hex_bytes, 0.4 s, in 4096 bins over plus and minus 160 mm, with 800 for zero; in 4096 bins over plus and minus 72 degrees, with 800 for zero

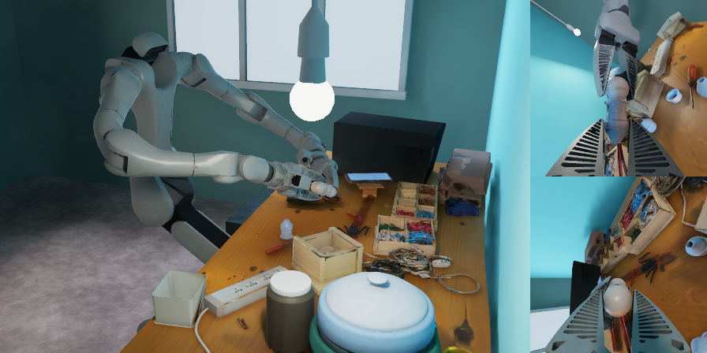R 172 650 1671, 69 42 59, -25 90 -35, 49. L 214 675 1713, 10 13 -99, -55 83 6, 40. Camera 828, 0 34 94, 100 0 0

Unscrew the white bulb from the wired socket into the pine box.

8027FC7DA8138027BC9747FE7FF7FF800800800C13
